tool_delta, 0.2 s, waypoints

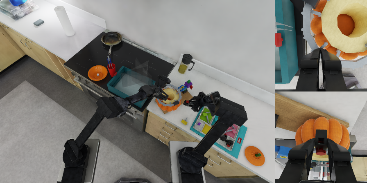R 364 936 462, -39 89 26, -54 1 -84, 22. L 154 935 521, 23 91 35, 83 0 -55, 0. Camera 1082, 1 86 51, 100 -1 0

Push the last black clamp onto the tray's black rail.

R518505492502507493478 L507494474500499500500
